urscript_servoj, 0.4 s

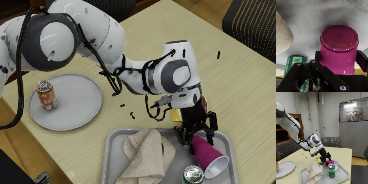R joints 23 60 -36 -93 -4 132 112, 608 -196 49, -23 -54 -81, 93 -37 -2, 66. Camera 53 -414 977, 49 42 -76, 65 -76 0
servoj([0.4097, 1.0391, -0.6279, -1.6281, -0.0699, 2.3020, 1.9505])
rq_move(60)

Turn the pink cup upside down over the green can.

servoj([0.3710, 1.1075, -0.6035, -1.5602, -0.0468, 2.3251, 1.9640])
